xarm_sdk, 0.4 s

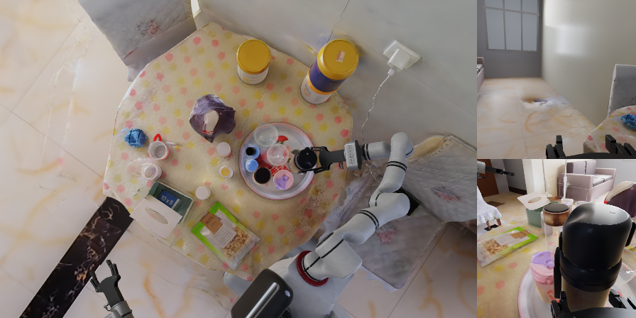R 172 -452 146, 59 60 -55, 71 -70 0, 62. L 515 320 213, 92 -28 -28, -28 -96 5, 63. Camera 305 -203 1534, 6 -6 -100, -78 -63 -1
right.set_servo_cartesian([172.0, -451.6, 146.3, -179.7, -56.8, 45.1])
right.set_gripper_position(843)
left.set_servo_cartesian([515.1, 319.7, 213.3, 169.7, -73.3, -6.2])
left.set_gripper_position(850)

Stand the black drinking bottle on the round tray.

right.set_servo_cartesian([172.5, -451.2, 146.7, -179.7, -56.9, 45.6])
right.set_gripper_position(850)
